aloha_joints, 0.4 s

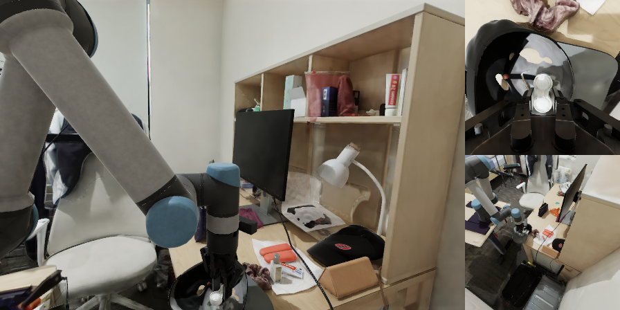R joints -203 -70 125 -146 -90 -39, 486 -57 56, 1 0 -100, 28 -96 0, 27. Camera 223 -483 451, 55 83 -14, 84 -55 3
[-3.537, -1.221, 2.187, -2.542, -1.570, -0.678, 0.32]

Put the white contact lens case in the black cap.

[-3.537, -1.199, 2.198, -2.573, -1.570, -0.679, 0.00]
